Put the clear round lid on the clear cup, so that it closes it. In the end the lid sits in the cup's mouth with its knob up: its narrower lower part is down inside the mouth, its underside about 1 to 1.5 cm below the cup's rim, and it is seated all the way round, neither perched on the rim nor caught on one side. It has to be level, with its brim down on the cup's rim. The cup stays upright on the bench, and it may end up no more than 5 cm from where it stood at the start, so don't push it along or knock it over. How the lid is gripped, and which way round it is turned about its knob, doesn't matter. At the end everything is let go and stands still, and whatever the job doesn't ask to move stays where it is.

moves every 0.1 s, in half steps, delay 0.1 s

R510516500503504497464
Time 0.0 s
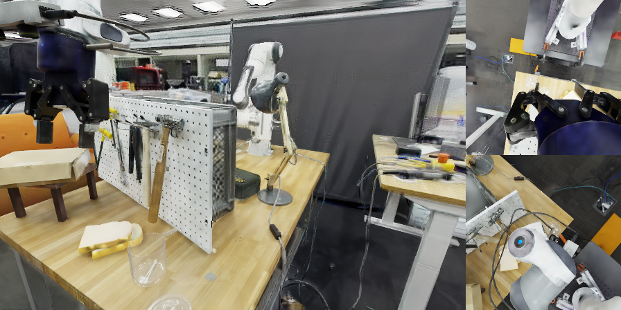C518 R433530339494597476405502531087e372433259

R521532499506510493464
R537556498509516490467
R551576493511522486477
R545566490509520488487
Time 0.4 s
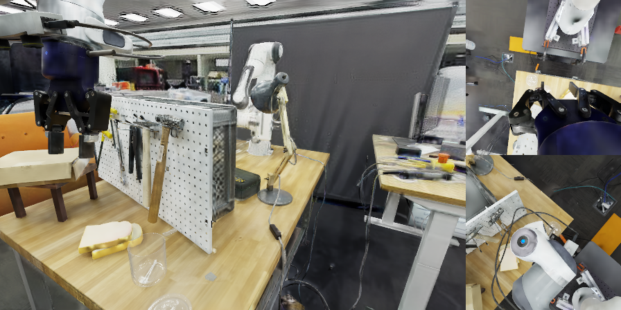C518 R435534340495598479406503535060e372433260

R548568488509522488500
R549570491511522486500
R553576492514524485500
R556582490514526485500
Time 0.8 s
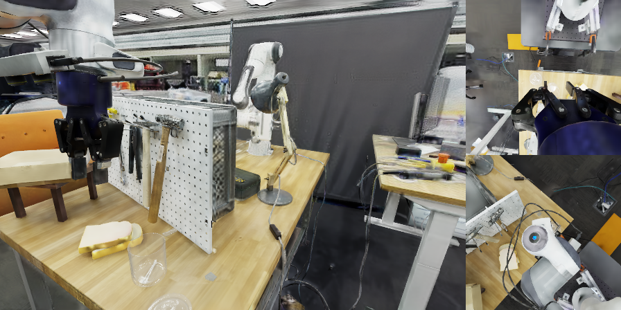C518 R442545339498599485411505545051e374432263

R556586490514526485500
R554586490514526485500
R553588492514526485500
R553590492516528485500
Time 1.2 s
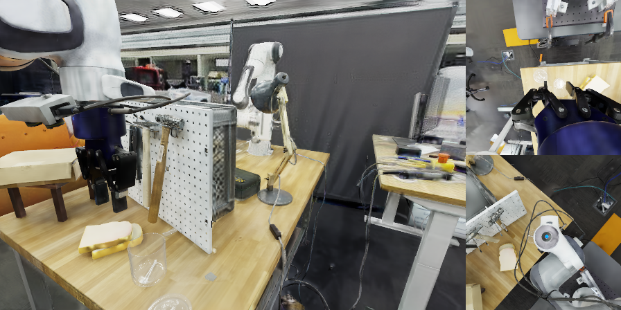C518 R449557339504600492417507556051e378431268

R551588491515528487500
R549590491515528489500
R549592491515526489500
R549590493515526489500
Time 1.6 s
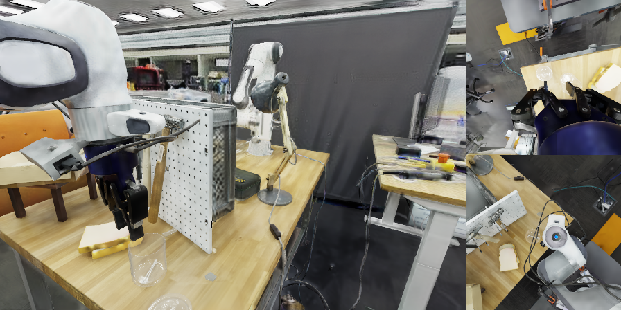C518 R456569339509600500426507567051e385431276

R546594494515526489500
R544596494517526489500
R540594495516526491500
R534586493514524493500
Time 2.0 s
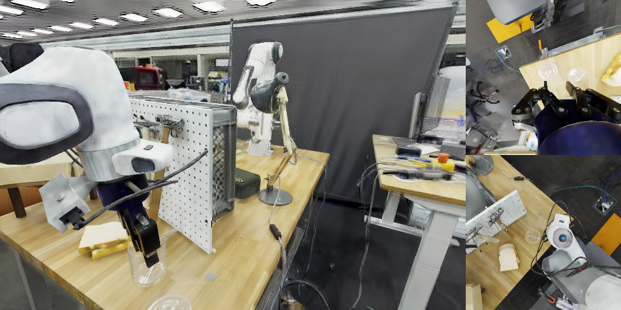C518 R463582339515599507435504576051e395433286

R528574496511518496500
R523562499509512496500
R522548501507510497500
R522534501507506497500
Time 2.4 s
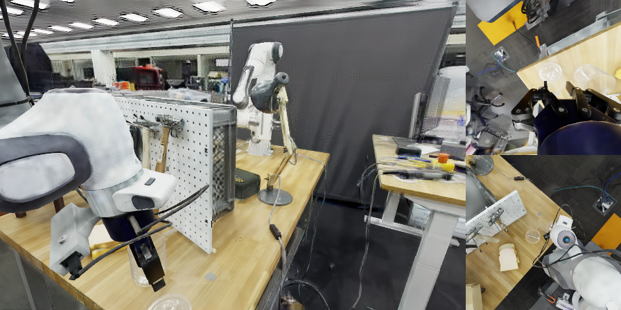C518 R465593338517598511443501582051e405438296

R518526502505504497500
R516522502
R514520501
R512520503
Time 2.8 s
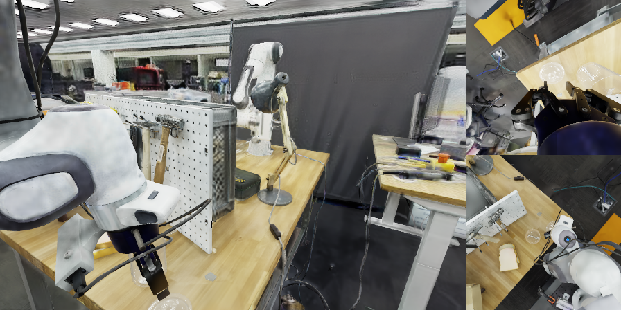C518 R467597338518598512444500583051e411441299

R512520501
R512520501
R510514500
R508508500
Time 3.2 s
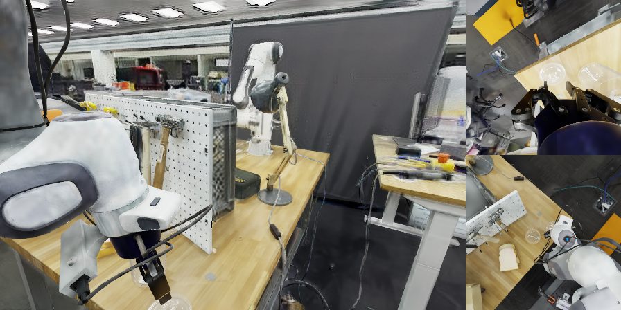C518 R468600338518597512444500583051e413443301

R508504500
R508500500
R506498499
R506498499
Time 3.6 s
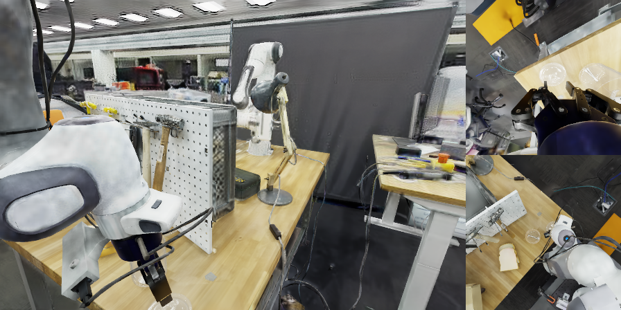C518 R468601338519597512445500583051e414444302

R504500499
hold
hold
hold
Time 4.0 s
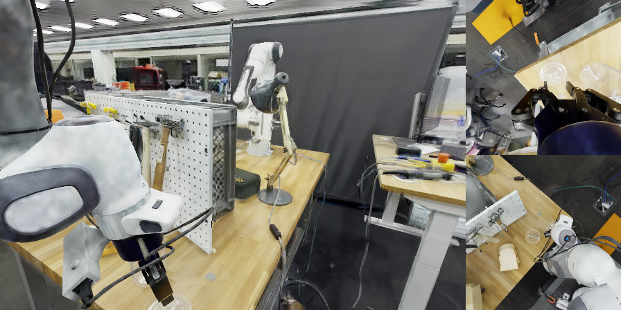C518 R469601338519597513445500583051e415444301

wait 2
R502512500
R504526501
R506540501
R507546504
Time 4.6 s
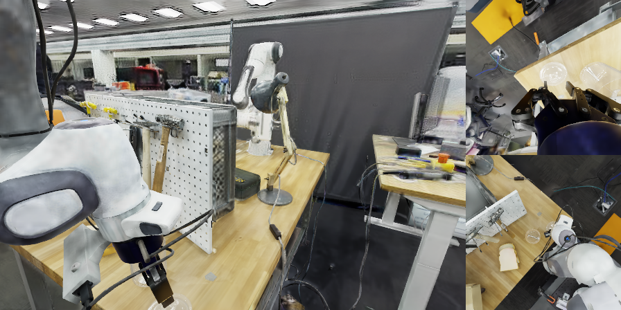C518 R469602338519597513445500583051e416445302

R507546504
R507534504
R507528504
R505522503
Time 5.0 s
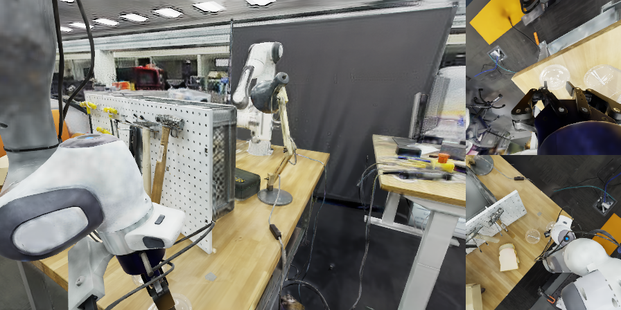C518 R469608338519597513445500583051e421449306

R505520503
R503516503
R503516503
R503516503
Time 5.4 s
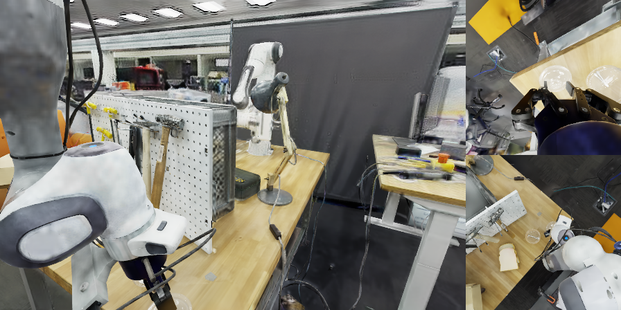C518 R470611339519597513445500583051e423452307

R503514503
R502512502
R502508500
R502504500
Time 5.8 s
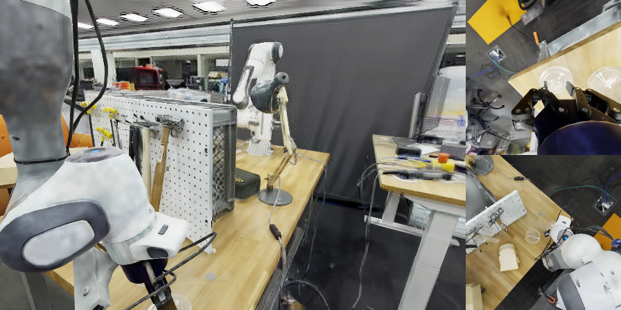C518 R470613339519597513444500583051e424453308

R502502500500500500460
R502500500500500500460
R500500500500500500460
R500500500500500500461
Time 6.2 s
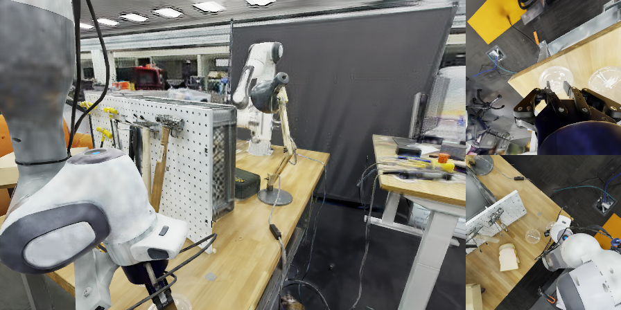C518 R470613339519597513444500583034e425454309

R500500500500500500470
R500500500500500500474
R500500500500500500474
R500500500500500500474
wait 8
R500480500
R500460500
R498426502498496502490
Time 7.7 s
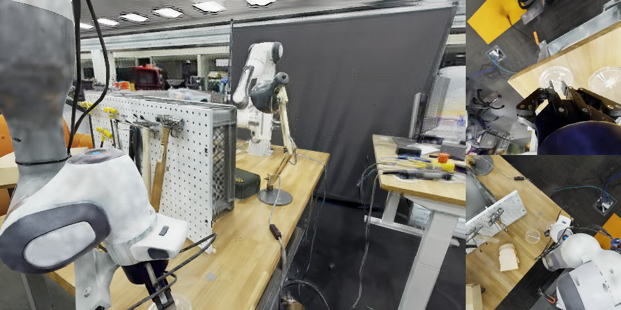C518 R471613339519597513444500583025e424453308

R494394501495490505490
R485360501490478510490
R475334501487466513490
R455334517484458517490
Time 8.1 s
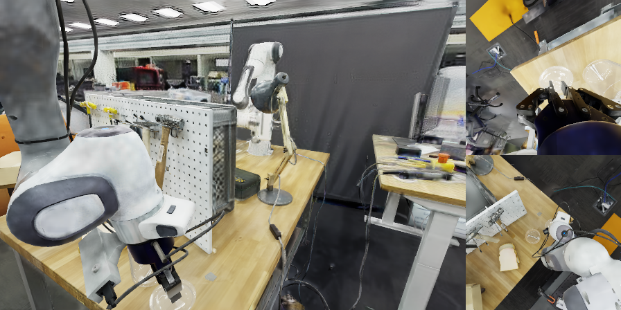C518 R472602342517598513440500580025e417446303

R440342529484456517490
R430390546484460515490
R425434561487464513490
R426470565489468514490
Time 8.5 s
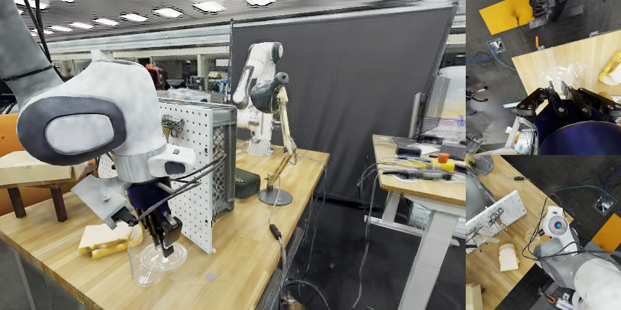C518 R466583349508599509424500566025e401436292

R444490547491478512490
R455500543493480513490
R463506539493482511490
R464510539493484511490
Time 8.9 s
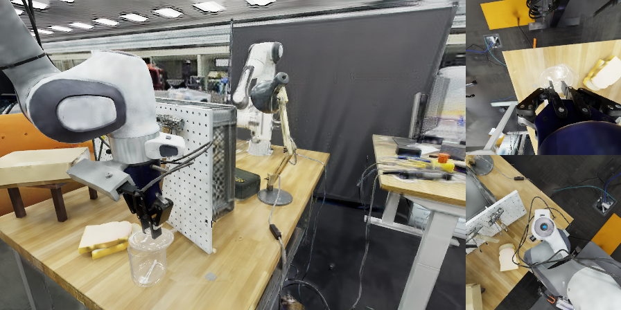C518 R458581357503600506416499554025e398435293

R467510538493486511490
R473506531494488509490
R478506526496492507490
R481504520497496505490
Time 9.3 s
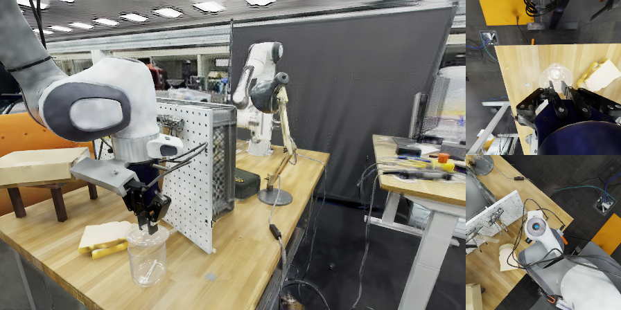C518 R454582362500600505413498549025e400436295

R480504516497498505490
R480504516497500505490
R480502516
R481502518
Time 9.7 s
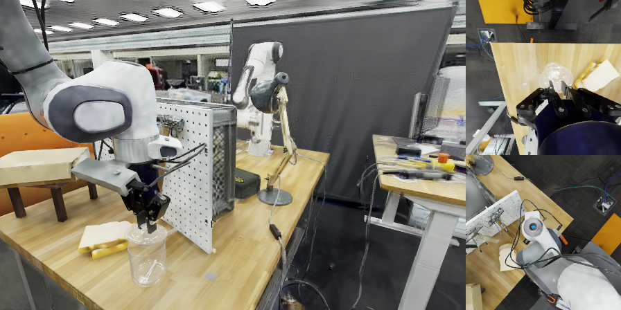C518 R453583364499600505412497548025e401437297

R482502514
R485500511
R488498506
R491496504
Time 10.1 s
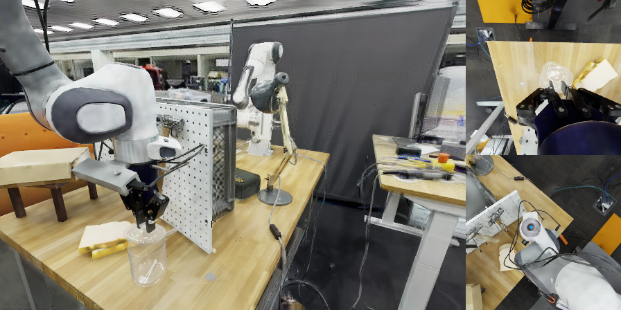C518 R451584366498600505412496547025e402437298

R491496502
R491496502
R494496501
R496498499
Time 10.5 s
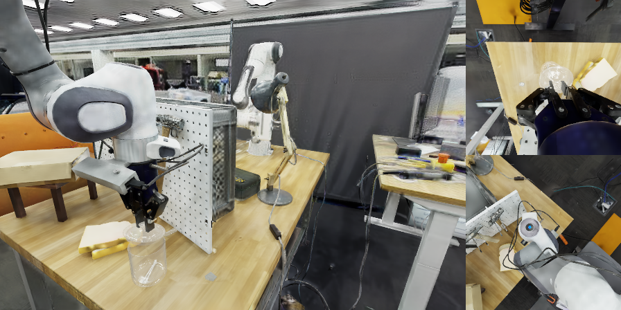C518 R451584367498600504412496548025e402437298

R500498498
R501498496
R501498496
R501498496
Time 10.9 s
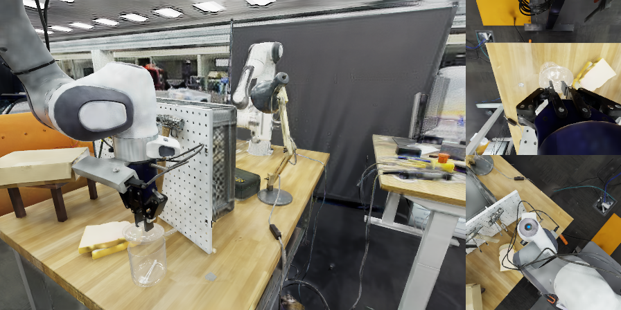C518 R450584367497600503413496549025e402437298

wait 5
R498504498
R499510496
R499514496
R497520493
R497524493
R499526496
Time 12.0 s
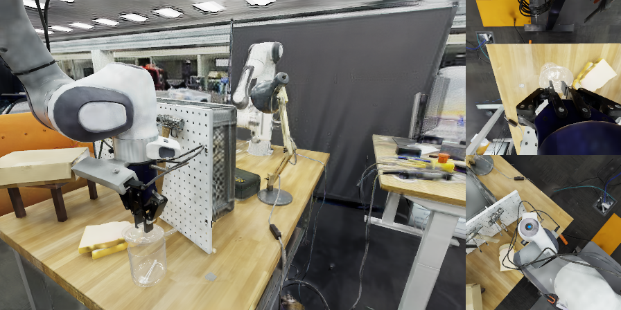C518 R450584366497600503413496549025e402437298

R500528498
R502530502
R503528505
R505526505
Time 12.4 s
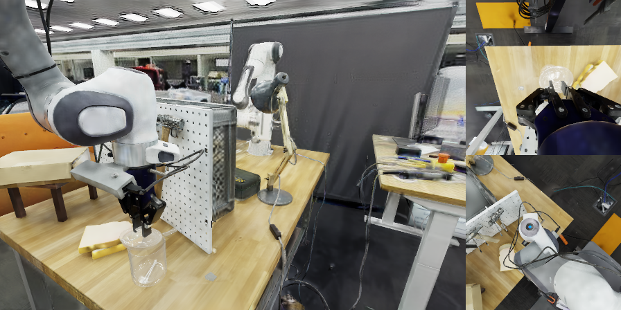C518 R449586365496600502413495549025e403438299

R506522508503498495490
R510518509503498495490
R511514513503498495490
R515512516503498495490
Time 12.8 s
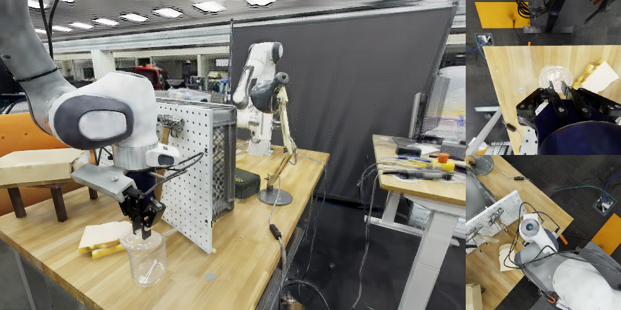C518 R449588365495600502413495549025e403439300

R516512518503498495490
R518512519
R518514519
R518516519
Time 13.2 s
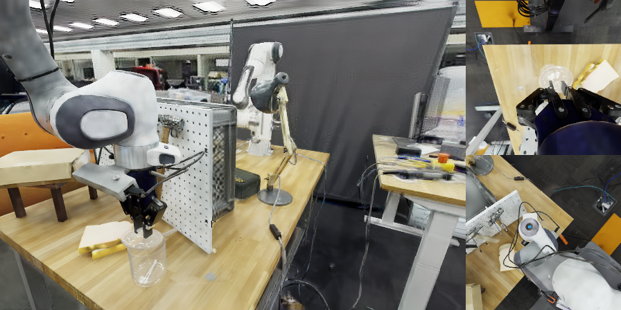C518 R450587366496600503413495549025e404439300

R517516516
R515516516
R513514513
R514514511
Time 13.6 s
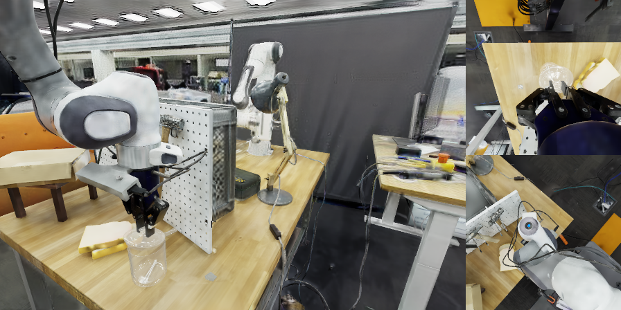C518 R451588367496600503413495549025e404439300

R512514511503498495490
R510514509504498493490
R508514508508500492490
R503514503510500490490
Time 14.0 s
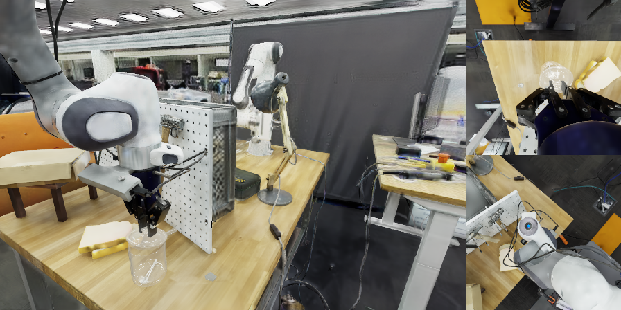C518 R452588368498600504413496548025e405440301

R498510498512500491490
R496508491513500489490
R494504488513500489490
R494502488513500489490
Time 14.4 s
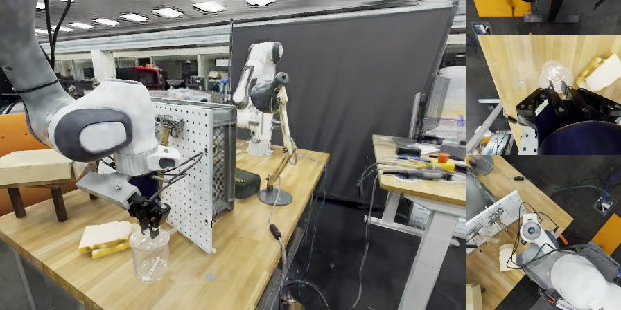C518 R452591369502599510413497548025e406440302

R494502488513500489490
R492502488513500489490
R492502488512500491490
R492504488510500492490
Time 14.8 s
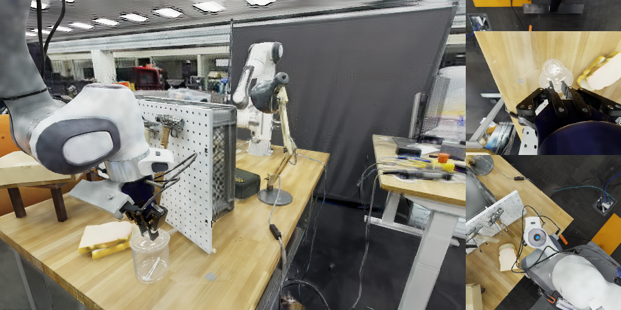C518 R452591369508598516412499548025e406440302

R494504488508500494490
R496504489505500495490
R496502491
R496502491
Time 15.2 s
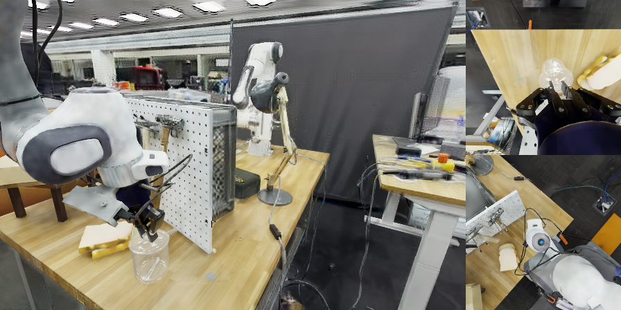C518 R452592368511597520412499548025e407441302

R496500491
R496500491
R495500493
R495500493
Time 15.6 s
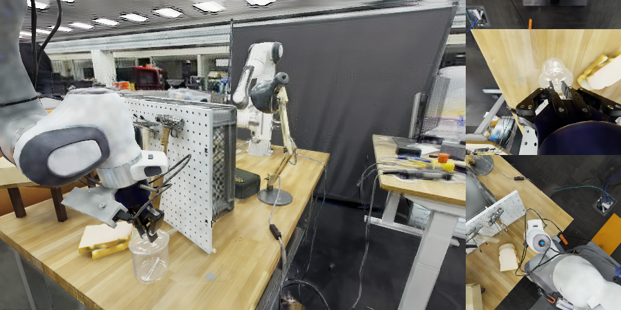C518 R452592368511597521412500548025e407441302

R495500493
R495500493
R495500493
R495500493
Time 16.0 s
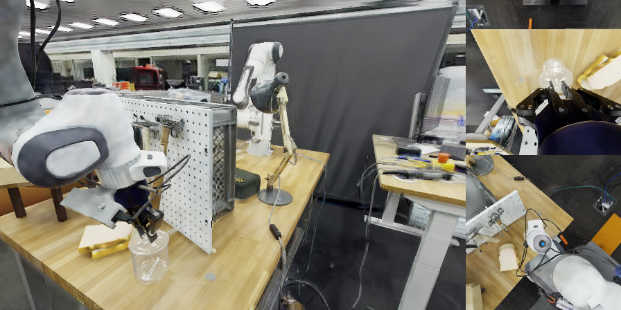C518 R452592368512597521412500548025e407441302

R497500493
R497500495
hold
hold
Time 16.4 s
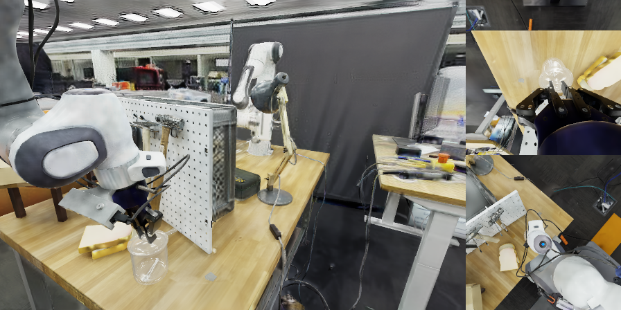C518 R451592367512597521412500548025e407440302

hold
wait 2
R500500500498500502526
R500500500498500502526
R500500500498500502526
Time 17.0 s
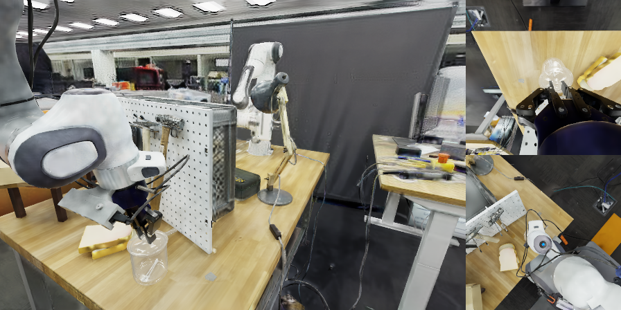C518 R451592367511597521412500548029e406440302

R503498505500500500519
R506494508502500498510
R506494510
R506494510
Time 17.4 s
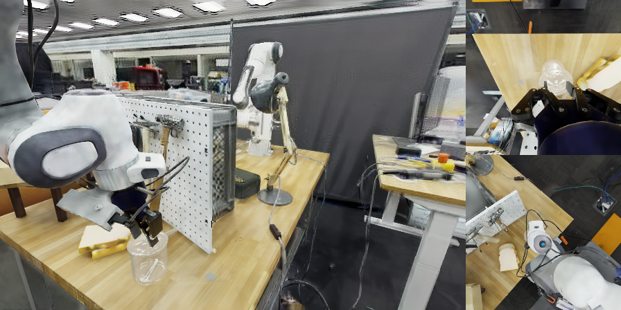C518 R451593366510598520413500548052e406440302

R506494508
R505496507
R503498505
hold
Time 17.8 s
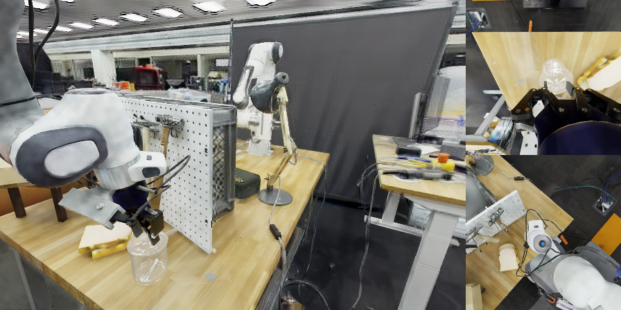C518 R451592367511597520413500548052e406440302

hold
hold
R498478500
R497456497
R489428483
